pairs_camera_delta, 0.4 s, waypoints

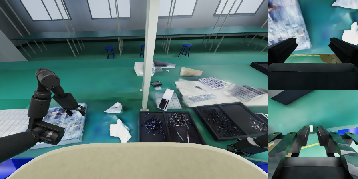R 654 424 606, 3 73 68, 95 19 -25, 23. L -402 182 646, 4 74 67, 100 -3 -3, 78. Base. Camera 746, -3 -73 -68

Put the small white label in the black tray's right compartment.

R: position x=-2 y=+0 z=+3 rotation rx=-0.2 ry=-0.9 rz=-0.4 grip=-5 | L: position x=+0 y=+0 z=+0 | base forward=+0 left=+0 turn_left=+0.0
